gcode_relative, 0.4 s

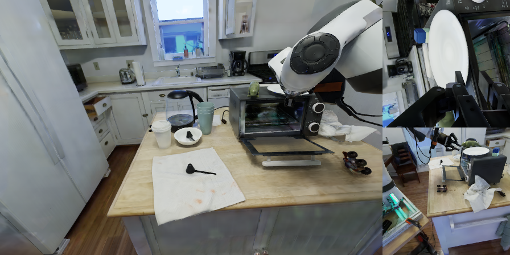R 533 -169 246, 35 -83 -43, -18 39 -90, 26. Camera 316 473 417, 71 -53 -46, -63 -77 -7

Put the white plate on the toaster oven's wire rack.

G91 G1 X0.4 Y-0.1 Z0.6 A0.2 B-0.2 C-0.1 S25.5
